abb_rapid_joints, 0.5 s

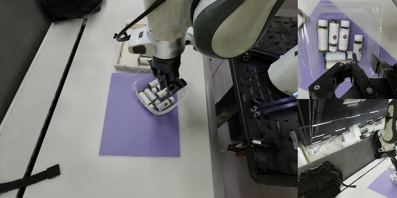R joints -21 15 27 -148 2 157 -38, 414 77 101, -9 11 -99, -65 75 14, 33. Camera 452 351 566, 3 -45 -89, -100 -7 0
MoveAbsJ [-20.8,14.9,27.4,-148.1,2.5,157.4,-37.9], vmax, fine, tool0;
g_MoveTo 32.9;

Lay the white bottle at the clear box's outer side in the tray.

MoveAbsJ [-16.0,22.3,22.0,-147.1,-1.5,164.0,-33.4], vmax, fine, tool0;
g_MoveTo 32.0;
